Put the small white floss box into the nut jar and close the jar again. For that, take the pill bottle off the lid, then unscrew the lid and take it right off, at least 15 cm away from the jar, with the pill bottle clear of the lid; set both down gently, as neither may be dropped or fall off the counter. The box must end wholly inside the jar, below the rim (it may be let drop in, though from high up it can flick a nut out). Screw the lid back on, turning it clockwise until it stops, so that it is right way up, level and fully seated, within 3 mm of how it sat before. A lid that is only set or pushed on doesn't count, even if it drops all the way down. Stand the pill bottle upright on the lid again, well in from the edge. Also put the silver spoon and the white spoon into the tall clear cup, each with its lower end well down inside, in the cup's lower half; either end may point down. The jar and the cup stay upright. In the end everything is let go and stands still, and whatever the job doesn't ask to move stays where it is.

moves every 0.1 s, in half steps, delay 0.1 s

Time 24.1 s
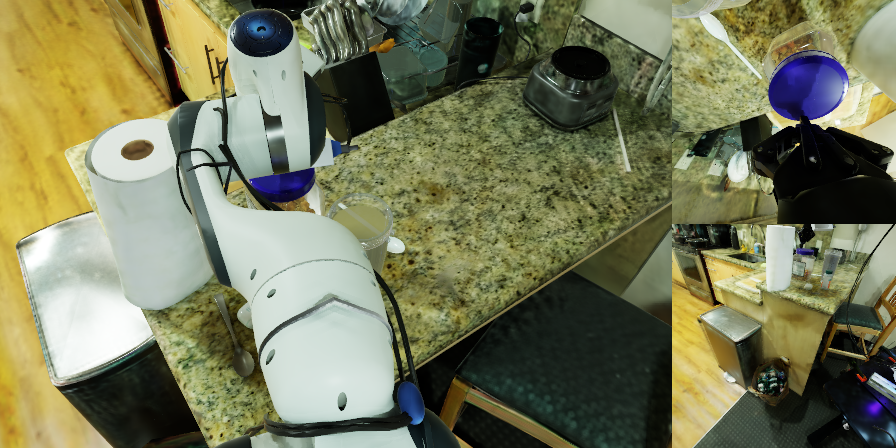C550 R477661425493588547401501484000e502619277

R463512469501506503500
R468512457501506503500
R478512448500506500500
R486512440500506500500
R495512433500508500500
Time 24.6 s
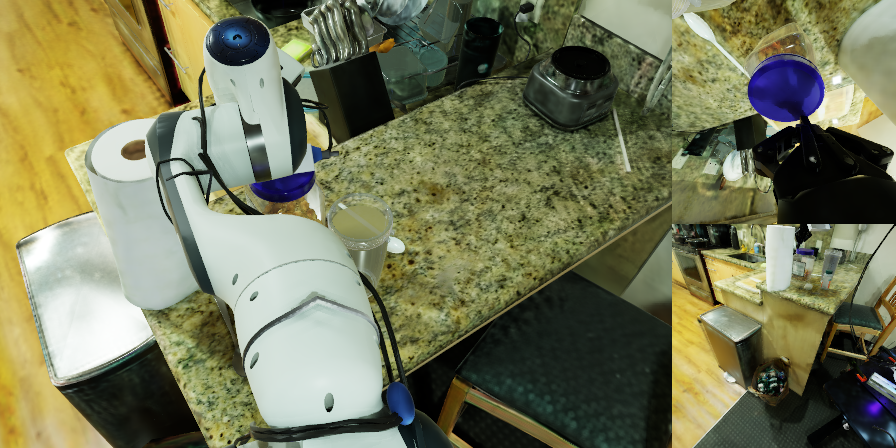C550 R470661422492588547402500482000e501616275

R503512430500508500500
R513512427500508500500
R524512427500508500500
R535512432499508502500
R540512434499508502500
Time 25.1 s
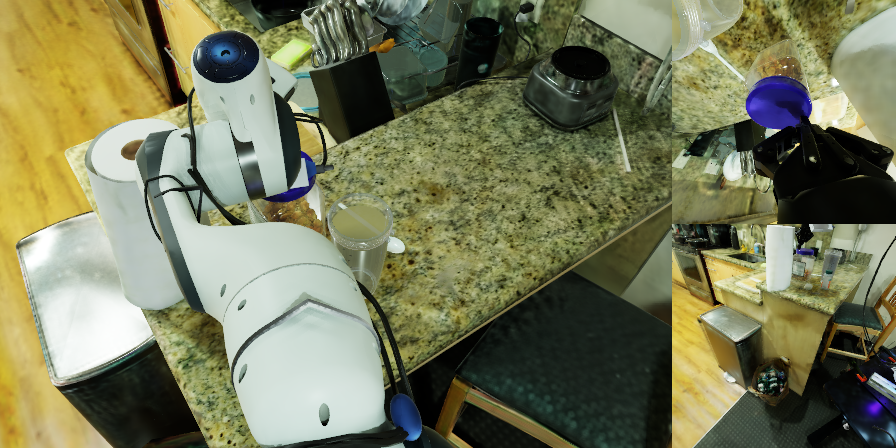C550 R469661415493588547402501482000e502608268

R543512442498508504500
R540512451500506504500
R533512457500506504500
R523512466500504504500
R519512469500504504500
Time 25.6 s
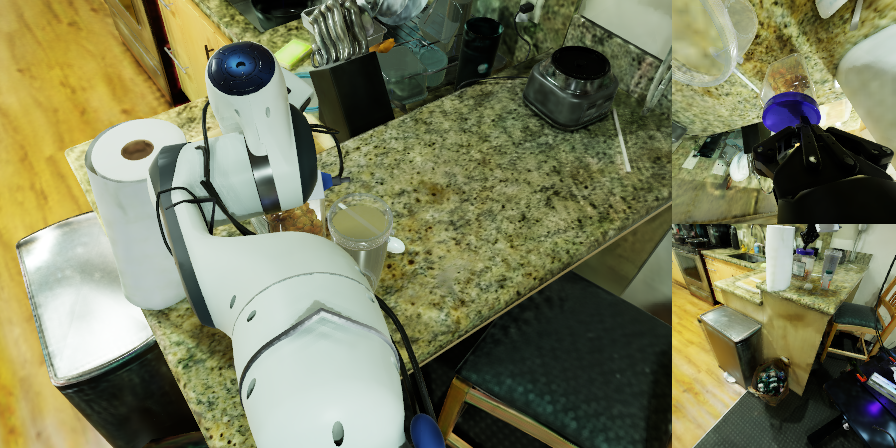C550 R476661410495588547401503484000e504602262

R520510473500502506500
R521510476500502506500
R524510478500502506500
R522510479501502507500
R515510478502502505500
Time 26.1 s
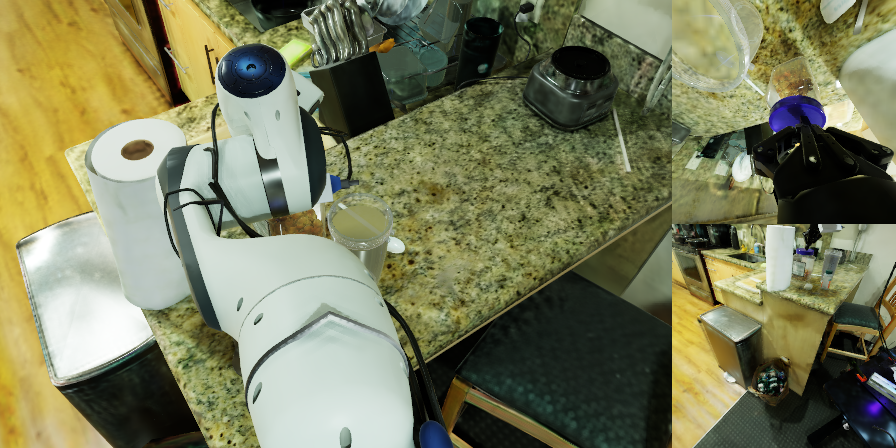C550 R479661408495588547401503485000e505601261

R509510478
R505510478
R504510480
R504510480
R504510480
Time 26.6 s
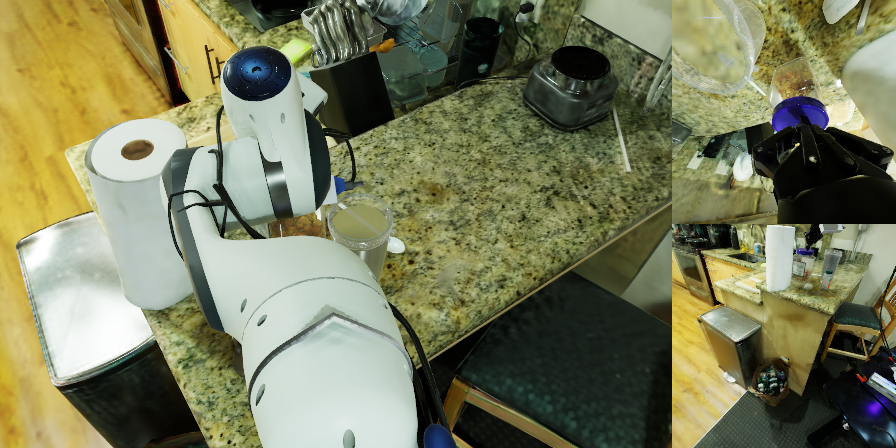C550 R480661408495588548401502485000e506600260

R504510480
R505512483
R504512486
R501512492
R502510496
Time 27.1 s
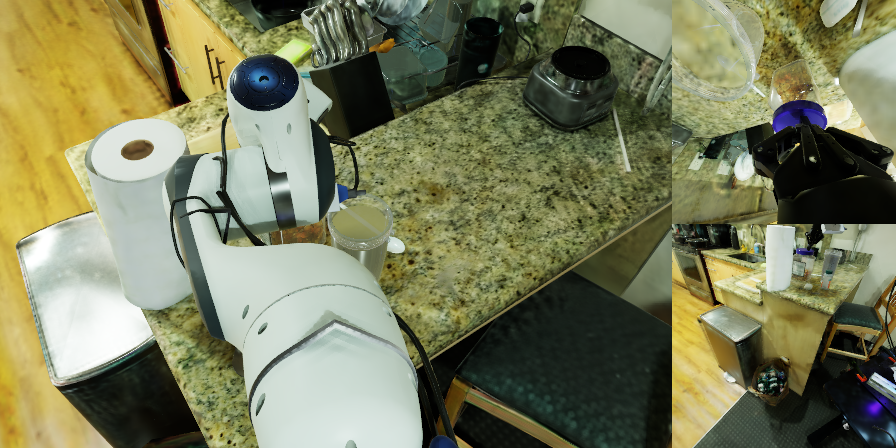C550 R480661406493587549401500486000e506598258

R500510500
R499510502
R499510502
R500486494492500499500
R502462486487500499500
R505458467479502498540
R508456456473502497540
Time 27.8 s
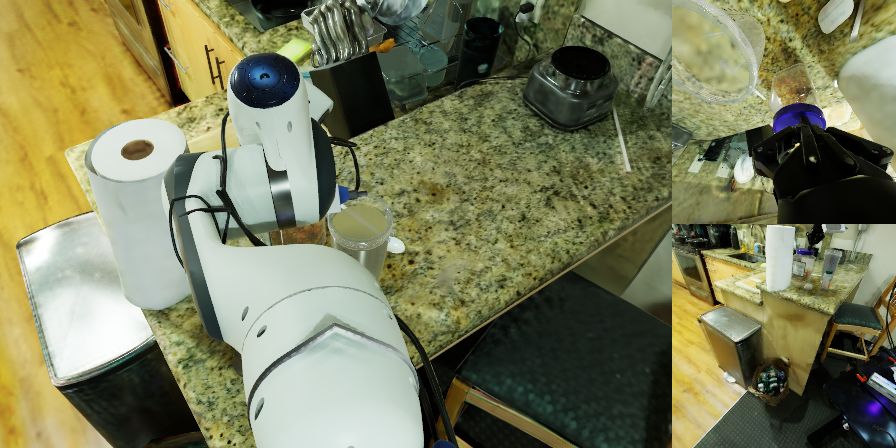C550 R481661403494589546401500486001e506598257

R506482459474502496540
R502508468477500497540
R499520482484500498540
R496526500487500499540
R493528512492500499540
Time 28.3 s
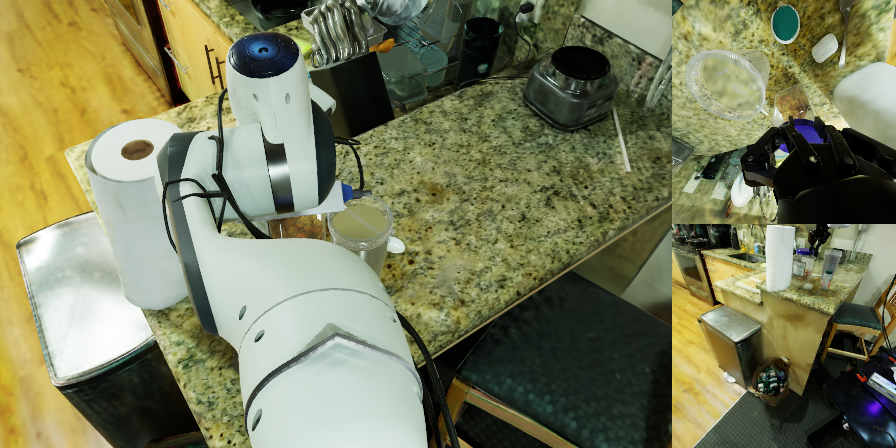C550 R483662395496595532401500487045e506597256

R492526518496500500538
R493520521498500499529
R493510527500500500520
R493500534500500500511
R493496538
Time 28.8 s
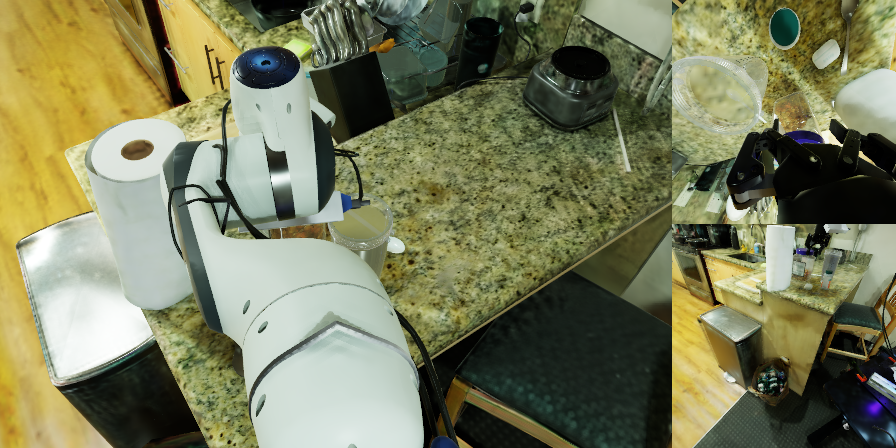C550 R482669394496596528401500487087e506599258

R492492544
R492494546
R493492543
R495490537
R497486533
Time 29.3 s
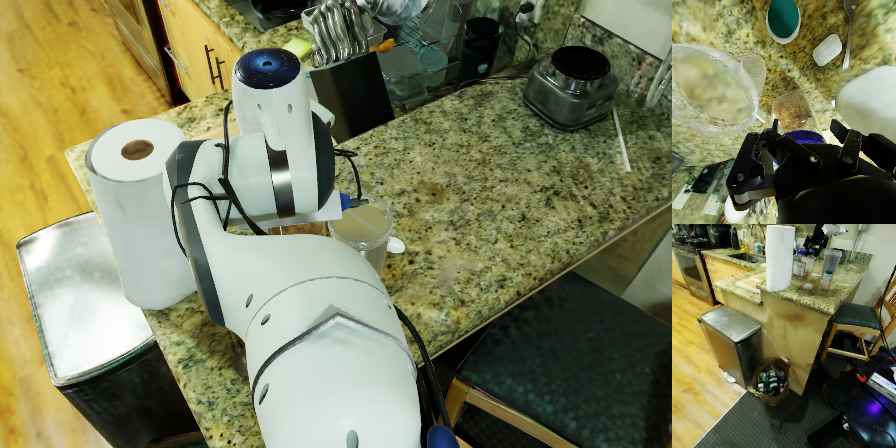C550 R482671397495596528401499486088e506601261

R499484530
R497482527
R498482525
R501476524
R504472521506502496500
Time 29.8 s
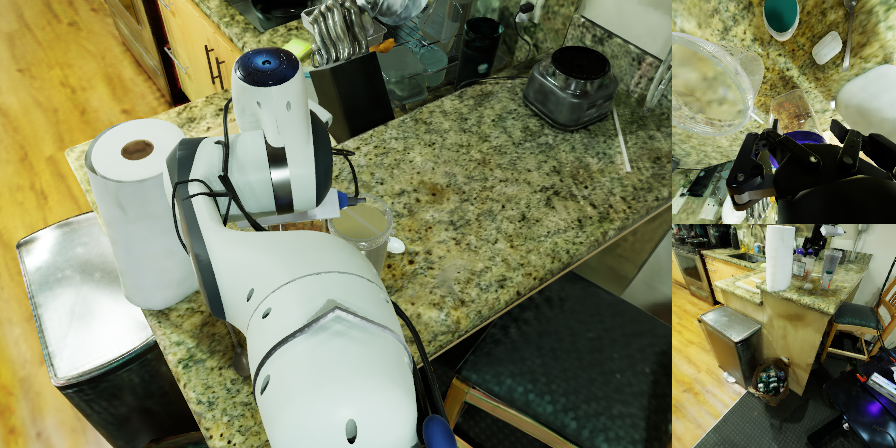C550 R481672399495596527401499486088e506602263

R506474516505502498500
R503480508
R502490501
hold
R502504496
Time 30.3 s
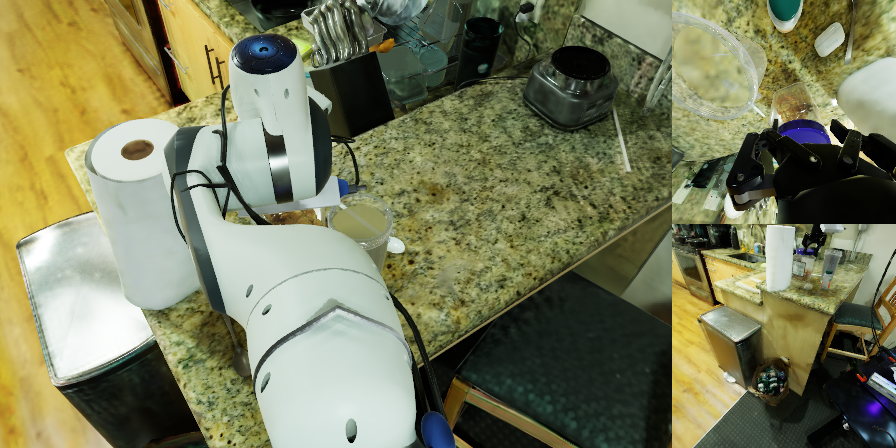C550 R481668401496596529401500486088e505603264

R500504496
R500504496
R500504496
R500502496
R500502496
hold
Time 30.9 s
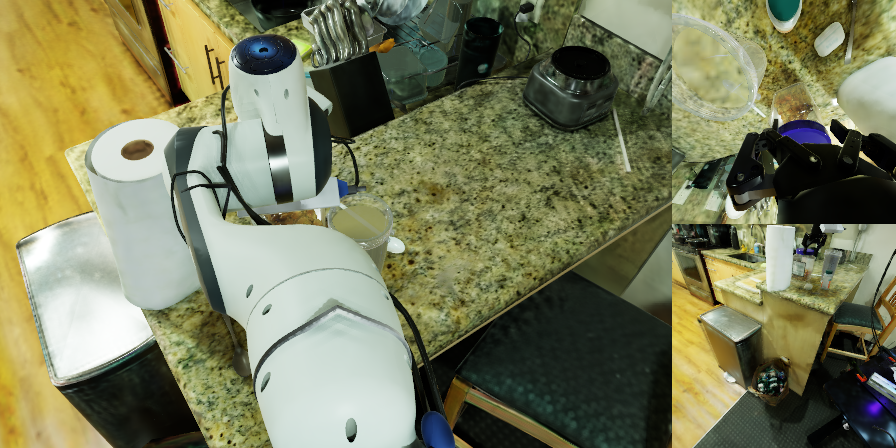C550 R481669401496596529401500487088e505603264

hold
hold
hold
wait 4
R500498506
R500502515
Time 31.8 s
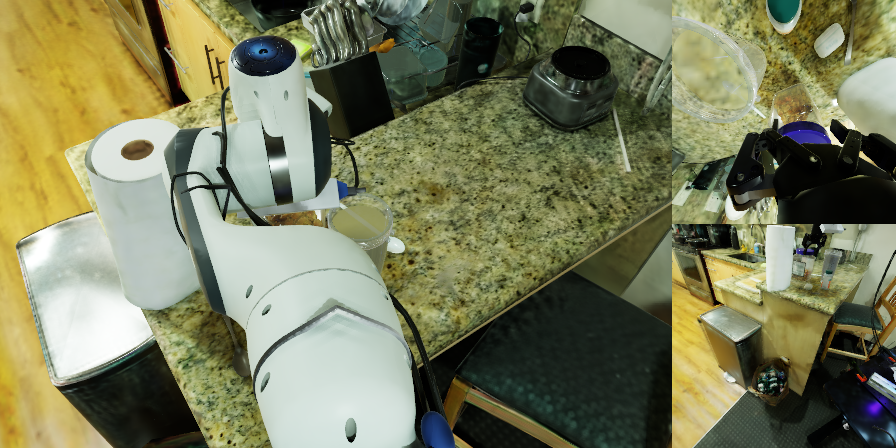C550 R481669401496596529401500487088e505603264

R498502521
R498504525
R497504529
R495504533
R496504531
R497506529
R496506524
R497504523
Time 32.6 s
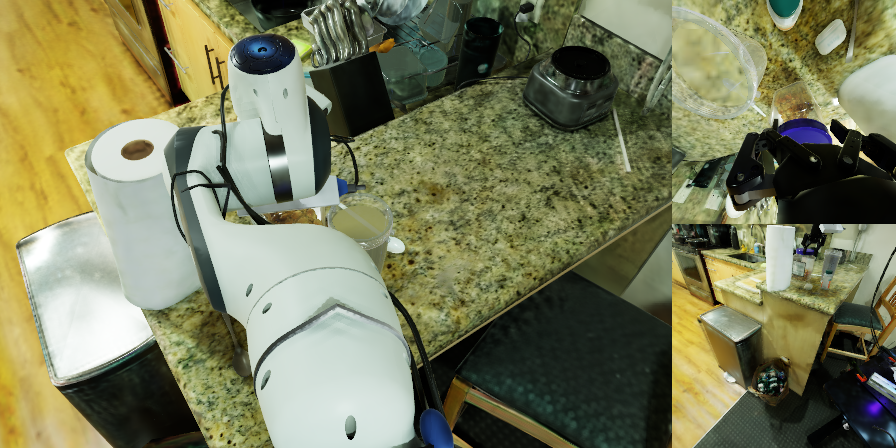C550 R481669402496595529401500487088e505604265

R498504521
R498504521
R499502517
R498498514
R501488509
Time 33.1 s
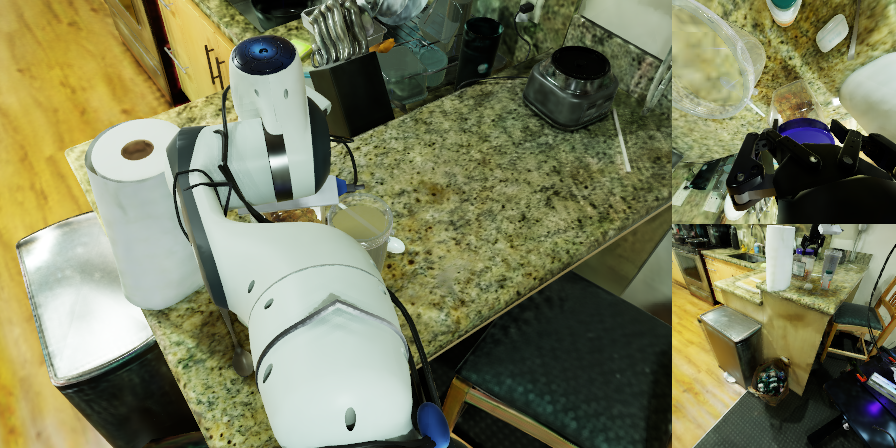C550 R481671404496596529401500487088e505606267

R500482504
R500476500503498499482
R501472498503498499482
R502468496503498499483
R502466494
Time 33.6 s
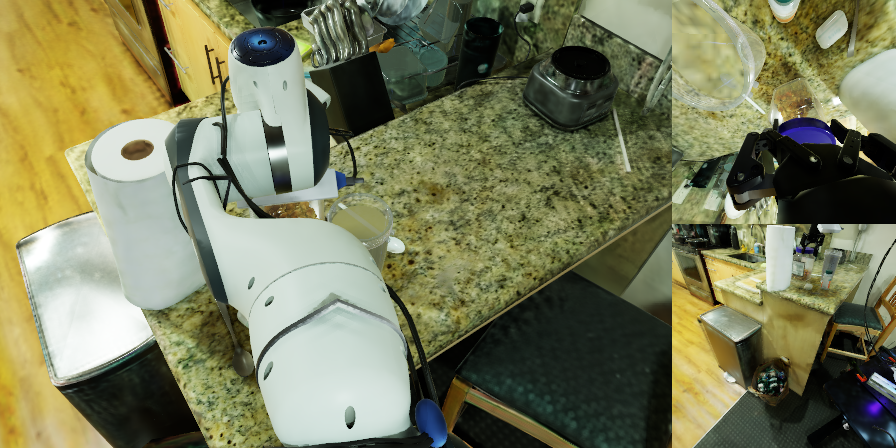C550 R481669405496596529401500487087e505607268

R502462494
R502458494
R503454493
R503450493
R500462494
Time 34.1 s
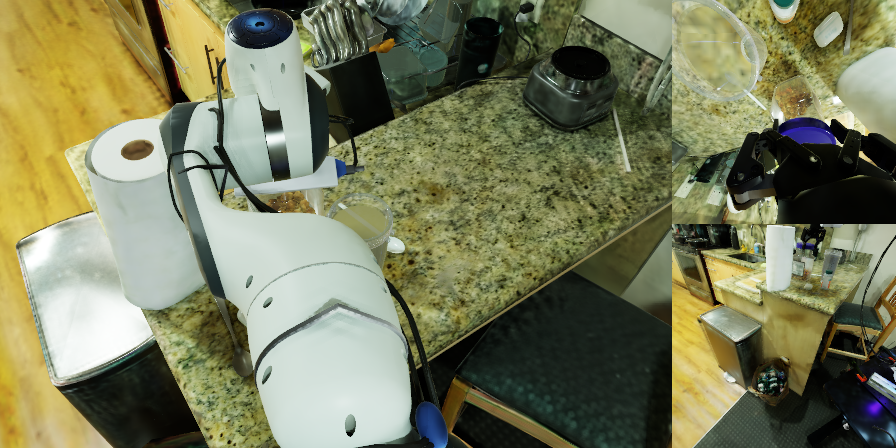C550 R481663405496595530401500487087e505607268

R500474494
R500486494
R500494494
R500496494
R500496494
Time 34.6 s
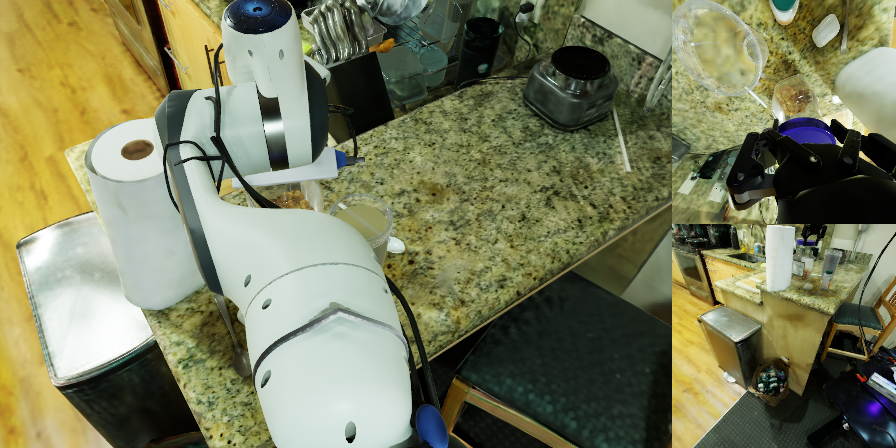C550 R481659405496595530401500487087e504607268

R500496494
R500496494
R500496494
R500496494
R500496494
R500496494
R500498494
R500500496
